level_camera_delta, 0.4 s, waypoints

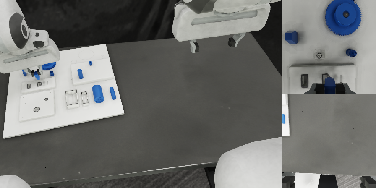R 168 379 490, 2 100 2, 98 -2 19, 78. L -371 635 667, 10 99 -4, 96 -9 25, 11. Camera 700, 0 75 66, 100 0 0

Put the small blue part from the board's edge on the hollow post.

L499512489501500496496
